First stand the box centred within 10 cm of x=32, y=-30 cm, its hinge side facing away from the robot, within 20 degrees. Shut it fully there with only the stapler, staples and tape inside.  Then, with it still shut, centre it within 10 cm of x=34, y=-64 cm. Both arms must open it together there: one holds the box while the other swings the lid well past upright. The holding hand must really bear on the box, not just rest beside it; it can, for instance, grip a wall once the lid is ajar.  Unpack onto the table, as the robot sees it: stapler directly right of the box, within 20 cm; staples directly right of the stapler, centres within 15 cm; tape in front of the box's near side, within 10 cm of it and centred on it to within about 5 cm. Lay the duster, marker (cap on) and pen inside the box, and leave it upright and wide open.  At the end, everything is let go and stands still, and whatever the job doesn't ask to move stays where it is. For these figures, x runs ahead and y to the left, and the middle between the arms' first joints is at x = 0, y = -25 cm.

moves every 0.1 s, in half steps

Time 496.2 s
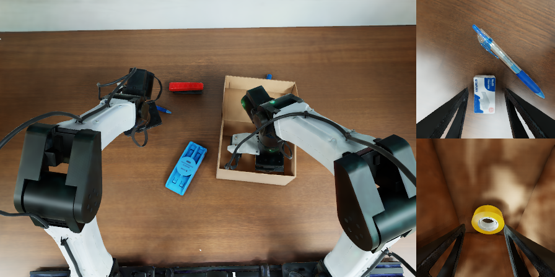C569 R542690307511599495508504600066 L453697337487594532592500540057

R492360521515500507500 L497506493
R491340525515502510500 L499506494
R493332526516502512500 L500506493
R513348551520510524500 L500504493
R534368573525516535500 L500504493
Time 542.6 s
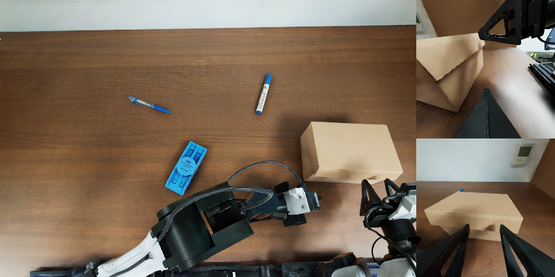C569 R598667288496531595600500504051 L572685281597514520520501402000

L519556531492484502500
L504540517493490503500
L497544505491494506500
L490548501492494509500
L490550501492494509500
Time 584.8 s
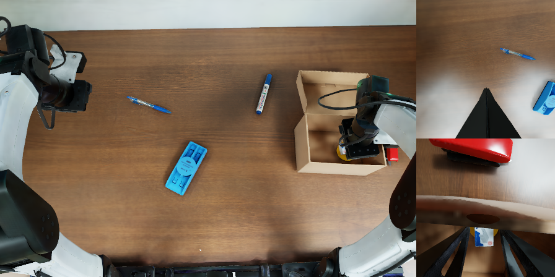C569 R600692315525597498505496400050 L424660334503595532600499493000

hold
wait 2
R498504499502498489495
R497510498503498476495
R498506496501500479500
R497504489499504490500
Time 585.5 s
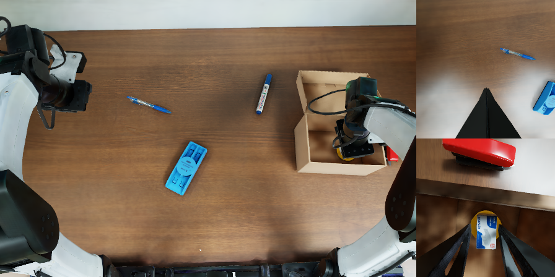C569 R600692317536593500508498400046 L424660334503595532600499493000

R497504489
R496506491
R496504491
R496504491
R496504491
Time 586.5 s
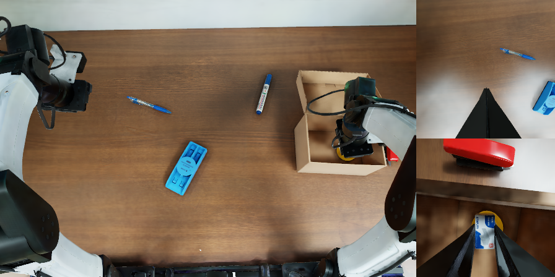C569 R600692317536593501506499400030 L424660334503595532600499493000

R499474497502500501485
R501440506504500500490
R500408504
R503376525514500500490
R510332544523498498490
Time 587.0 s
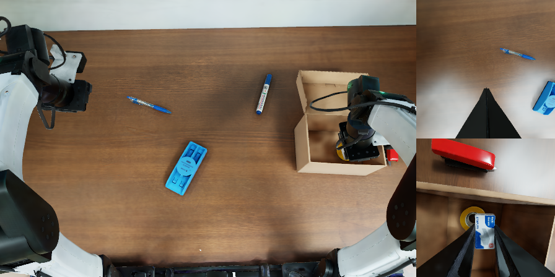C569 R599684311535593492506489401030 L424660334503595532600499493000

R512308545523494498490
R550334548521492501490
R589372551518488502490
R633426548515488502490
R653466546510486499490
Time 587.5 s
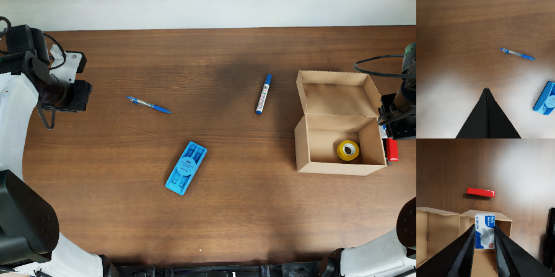C569 R614661317534594498505496400030 L424660334503595532600499493000

R659494540506486499490
R661496541507486497490
R656498541509488496490
R655506542510490495490
R610548531509492496490
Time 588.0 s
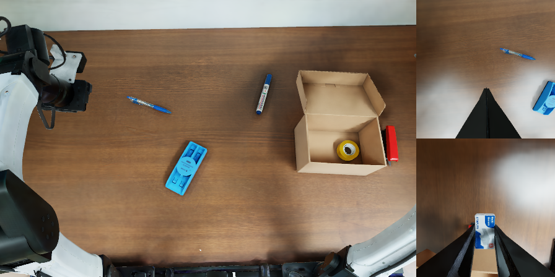C569 R646668321533594498505497400030 L424660334503595532600499493000

R570586520506494499490
R530606509
R508618503498494503490
R503598499
R503570499
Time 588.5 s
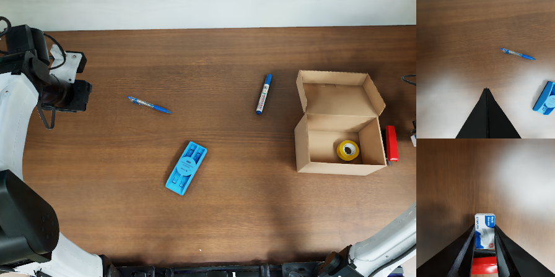C569 R650691321533594499506497400030 L424660334503595532600499493000

R506544506501498498490
R506532513503500495490
R506518513
R507506507
R510496511
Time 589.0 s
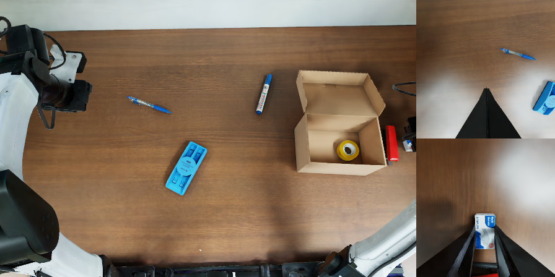C569 R650698321532595498506496400030 L424660334503595532600499493000

R511492512
R511492512
R511492512
R510492511
R508492510
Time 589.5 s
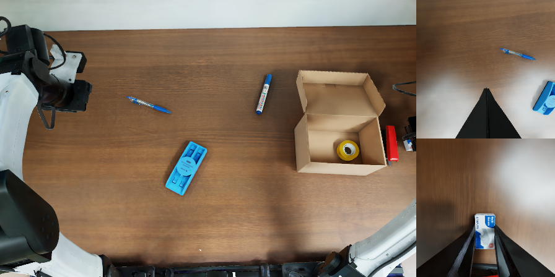C569 R650698321533594499506497400030 L424660334503595532600499493000

R506492509
R508492510
R506492509
R506492509
R504494505
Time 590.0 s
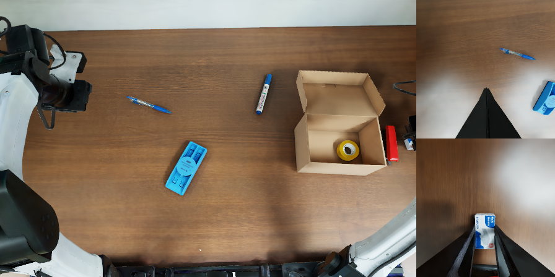C569 R651697322534594499506497400030 L424660334503595532600499493000

R502496504
hold
hold
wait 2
R500498500500500500521
R500498500500500500521
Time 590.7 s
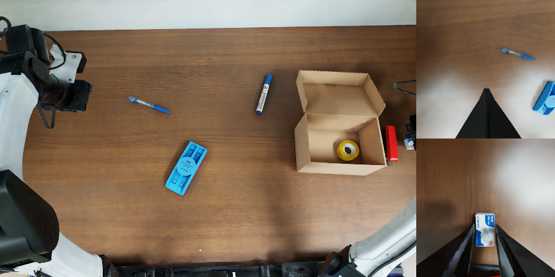C569 R651697322535594500506498400042 L424660334503595532600499493000

R500498500500500500514
R498502499
R502466504501500498500
R506430509505500496500
R507388507505500496500
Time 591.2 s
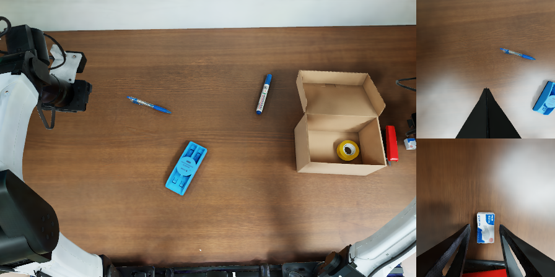C569 R651694322534594498506496400049 L424660334503595532600499493000

R505354503506502494500
R485326502510508485500
R466316505513514475500
R422358493512516472510
R391408479510518473510
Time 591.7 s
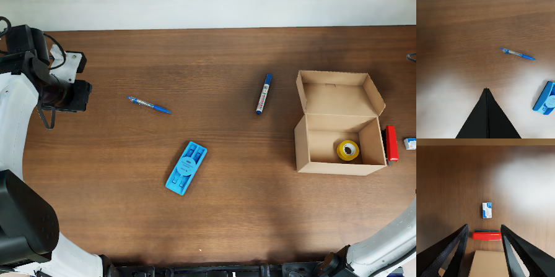C569 R642668324542591499502498400056 L424660334503595532600499493000

R367446460503520476512
R366464454503522476507
R369464456506522475510
R372458456509524475507
R385468461509518478509
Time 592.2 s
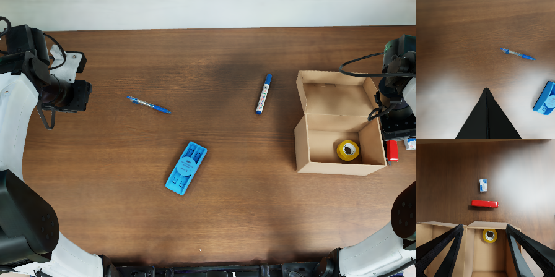C569 R612661320553585497498498400074 L424660334503595532600499493000

R394484467508514479506
R441518470502510489500
R480544476495506497500
R506538475493504500500
R509526478493502500500
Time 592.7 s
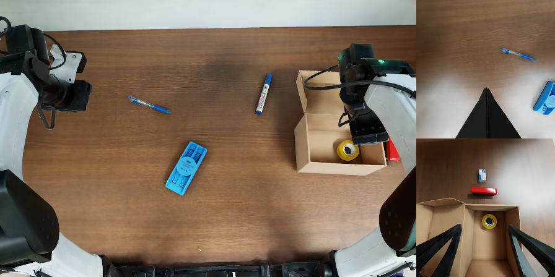C569 R600663319557582498497500400078 L424660334503595532600499493000

R510520476492502502500
R509516478492502502500
R509516478493502500500
R507516478493502500500
R506512483493502500500
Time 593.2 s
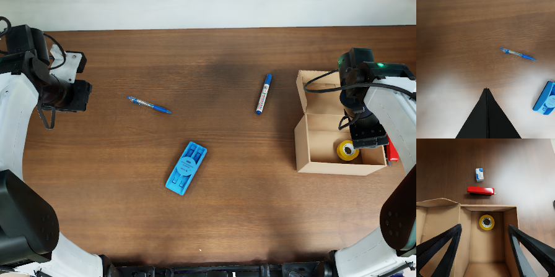C569 R601665317557582496496498400078 L424660334503595532600499493000

R504504490
R501502494
R500502496
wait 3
R500520500
R500540500
R501578498
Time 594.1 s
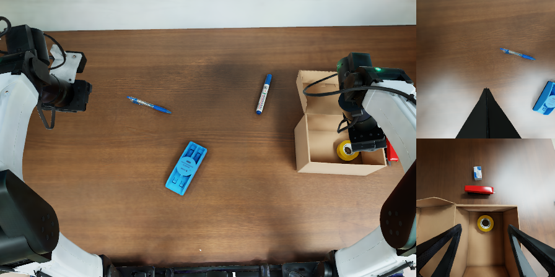C569 R601670317557582495495498400078 L424660334503595532600499493000

R503604495
R502606489
R500594488494498501500
R500578496
R499574497
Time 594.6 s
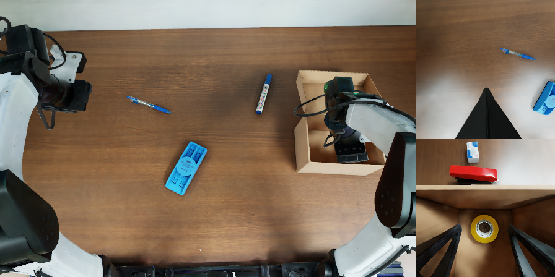C569 R601690316557582495495498400078 L424660334503595532600499493000

R498556499
R497538498
R496518502
R498508503
R498506503
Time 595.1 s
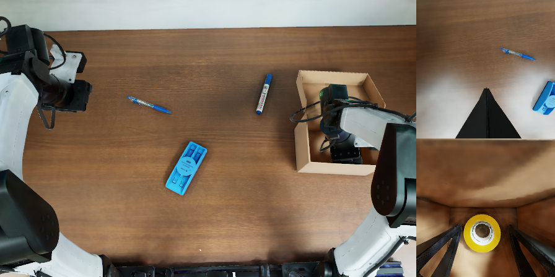C569 R601696315557582494495497400078 L424660334503595532600499493000

R498504503
R498504503
R498504503
R496504502
R497504501
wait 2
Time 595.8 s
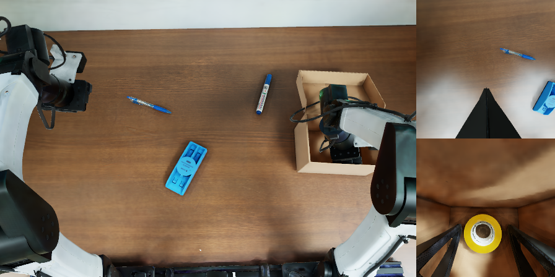C569 R601696315557582494495496400078 L424660334503595532600499493000

hold
hold
R497500501500500500461
R499498502500500500461
R499500502500502500481
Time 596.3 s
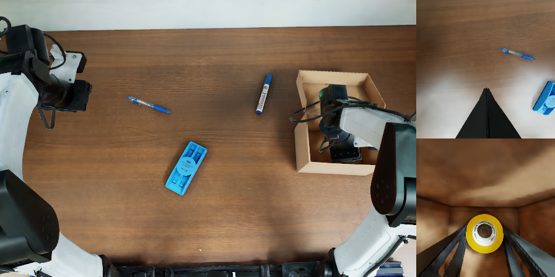C569 R601696315557582494496496400054 L424660334503595532600499493000

R500500500500502500485
R501476510504502500485
R500452519507502500485
R502426520510500499490
R502404527514500500490
R502364527517500499490
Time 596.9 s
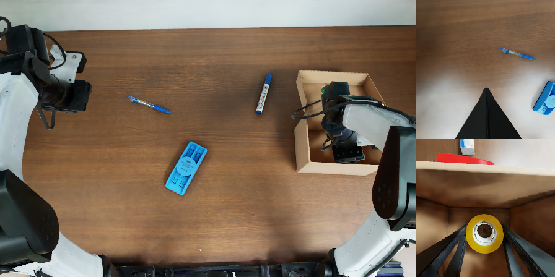C569 R601690313556582490496491400054 L424660334503595532600499493000

R502336527518500497490
R496320521518490502490
R488318511516480505490
R468364464512452507490
R452412423511430509490
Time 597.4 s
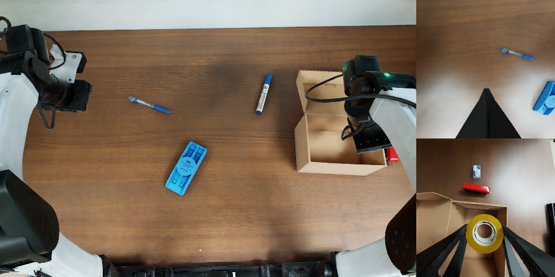C569 R598663310554584500508495400054 L424660334503595532600499493000

R439460379505416503490
R437486371503414499490
R446528393503428495490
R459558418507442493490
R475596454501466494490
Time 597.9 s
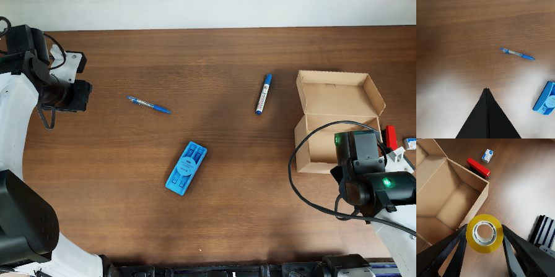C569 R587667287548583529552500414054 L424660334503595532600499493000

R489614476498484496490
R496618491497494498490
R500618488494496499490
R500592488497496498490
R500570488494496499490
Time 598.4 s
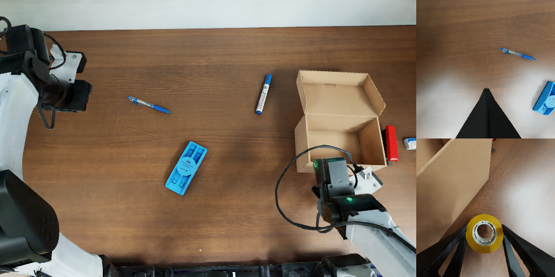C569 R586692285547583529555498417054 L424660334503595532600499493000

R503540492498500496490
R506522494500502496490
R506508499
R506498501505502496490
R505494503
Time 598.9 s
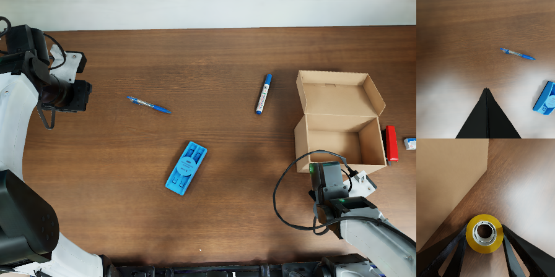C569 R587697283547584528555496417054 L424660334503595532600499493000

R504494500
R504494500
R503494502
R503494502
R502494504
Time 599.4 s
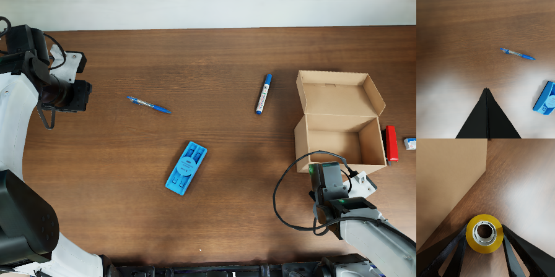C569 R587697283548583528555496417054 L424660334503595532600499493000

R502494504
R501494506
R500496504
hold
hold
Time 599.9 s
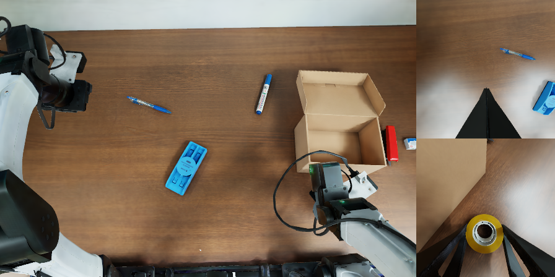C569 R587696283549582529555496417054 L424660334503595532600499493000

R499498502502502501521
R500496504502500501521
R499498502500500500515
R500500500
R499472506502500501500
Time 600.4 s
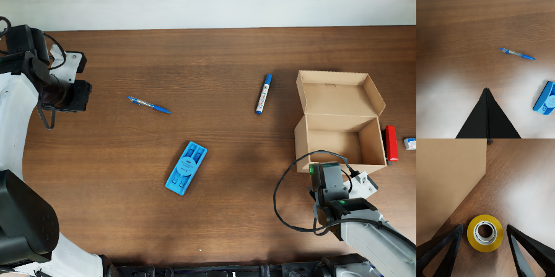C569 R587696283549582529555497416074 L424660334503595532600499493000

R499442513503500502500
R497394520508502503500
R497360524512502503500
R485344524517506506500
R475342525518510509500
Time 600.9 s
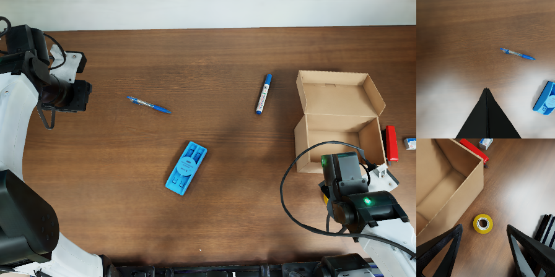C569 R586674282549583528554496416074 L424660334503595532600499493000

R424394535508504514500
R379444543498498518500
R351490539488490519506
R346508531485490517506
R343508529486488519506
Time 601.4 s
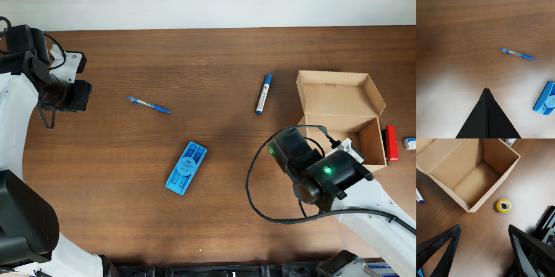C569 R561665290540587529564496424081 L424660334503595532600499493000

R341510528486486519500
R342512526484484518500
R343512522482480517500
R343514522482478514506
R344514520480478513506
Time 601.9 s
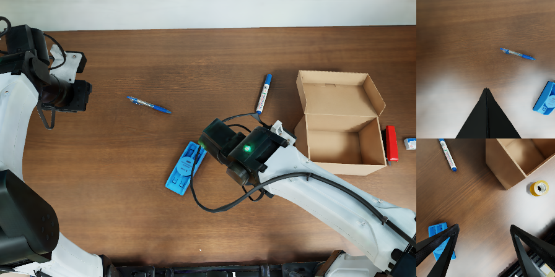C569 R529667297528592528576496435087 L424660334503595532600499493000

R346516520480476513505
R346516520480474513500
R346518520481472512500
R344520520483470513500
R366550518486474510505
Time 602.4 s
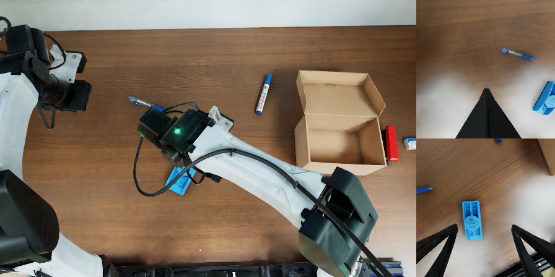C569 R497670303516595526585500448092 L424660334503595532600499493000

R389578516489478510505
R441614503489486503500
R481634493488490497500
R508618484486494492500
R517602477484494488500
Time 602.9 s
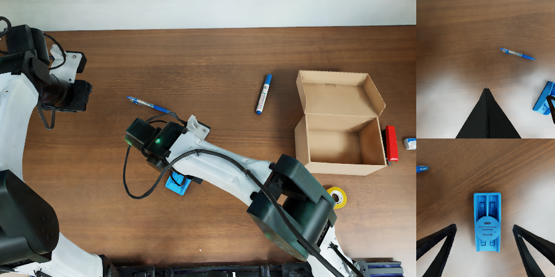C569 R487689306512596526588502452095 L424660334503595532600499493000

R511570483486494492500
R508552486490494494500
R507538488489494495500
R507534488490494494500
R507532488490496494500
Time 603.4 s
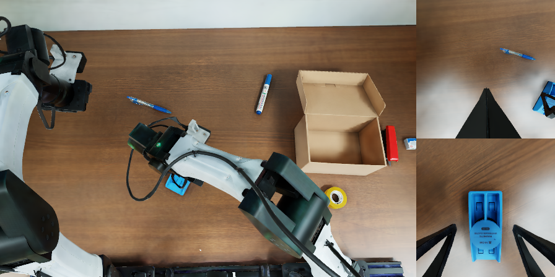C569 R488693305512596525588501453095 L424660334503595532600499493000

R507532488490496494500
R507530488490496494500
R507530488489496495500
R505524489490496496500
R504514493494496499500
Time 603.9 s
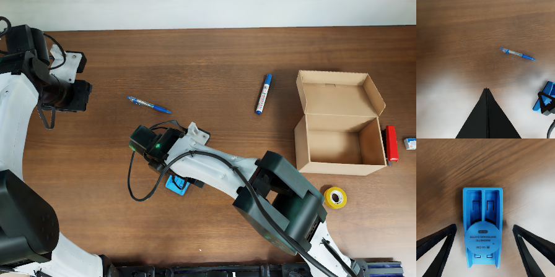C569 R488696304514596522589498454095 L424660334503595532600499493000

R503506495
R504502498
hold
hold
hold
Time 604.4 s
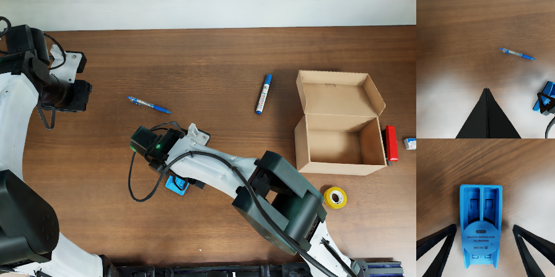C569 R488697303514597521589497455095 L424660334503595532600499493000

R499498502500502500460
R499496502500502500460
R499498502500502500464
R496500502502500501482
R496498502502500501484
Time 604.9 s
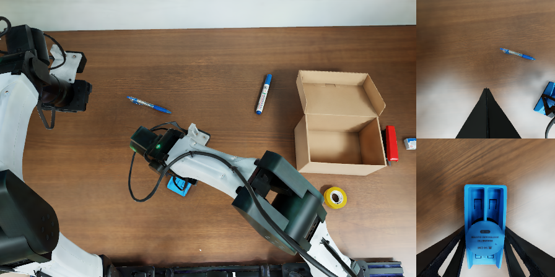C569 R488697303514597521589497455054 L424660334503595532600499493000

R499496502500502500484
R499494502500502500484
R498494503
R491460506504502505490
R486426510505502508490
R510384518505514510490
R523346531510524518490
R568350535510538518490
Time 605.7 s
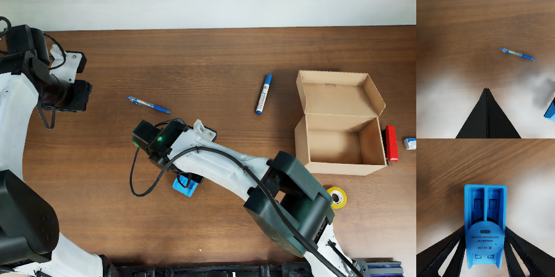C569 R495687302519597516587491451054 L424660334503595532600499493000

R601370535512548519490
R627398527508552514490
R644422515502552508490
R641430512503552507490
R639428511503550507490
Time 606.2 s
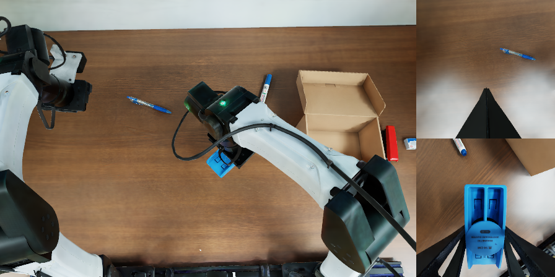C569 R522671308520597511566495425054 L424660334503595532600499493000

R639424511506550506490
R639426511507550504490
R638420517510548504490
R637416522512546503490
R641414524514544500490
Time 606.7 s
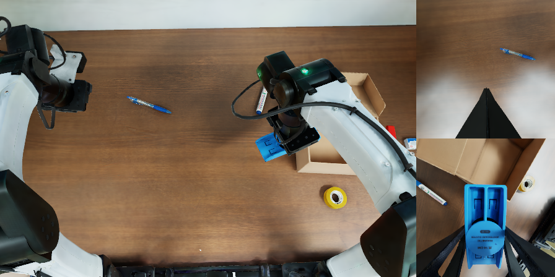C569 R552660311523597502536493407054 L424660334503595532600499493000

R642408530517544496490
R643414528516542493490
R646424527513542491490
R645452529512542489490
R641478534512540489490
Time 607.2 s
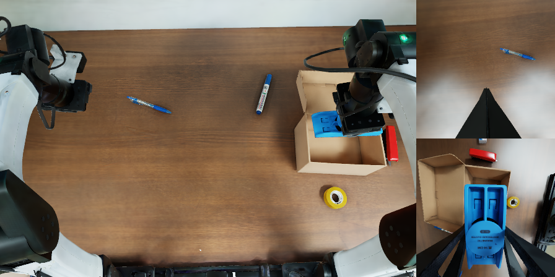C569 R582650316524597498503497400054 L424660334503595532600499493000

R597542518506526490490
R552584507504514493490
R510590487495502497490
R489570484492496502490
R490532494
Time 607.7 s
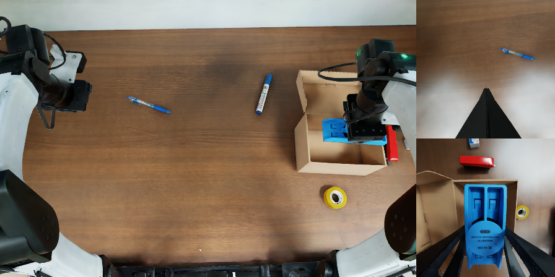C569 R590665317526597496493497400054 L424660334503595532600499493000

R492514497
R494502501
R496500502
R496500502
R496500502
hold
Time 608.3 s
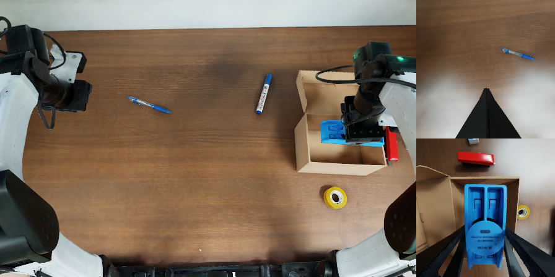C569 R590666316525597496494497400054 L424660334503595532600499493000

hold
hold
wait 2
R499516502
R499534502
R497570501
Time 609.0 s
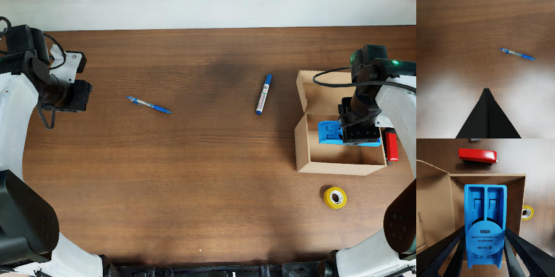C569 R589670318525597498495499400054 L424660334503595532600499493000

R497598498
R496604491493500500490
R497592486491500499490
R499576490
R501570494
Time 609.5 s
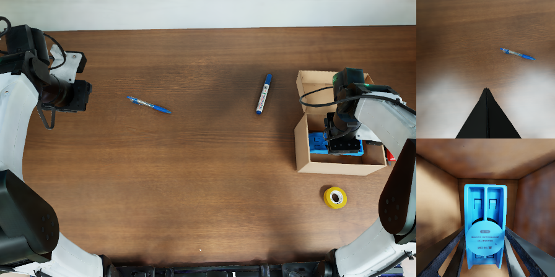C569 R589689317525597497496498400054 L424660334503595532600499493000

R504552490
R505534492
R505514496
R506506499
R507504497
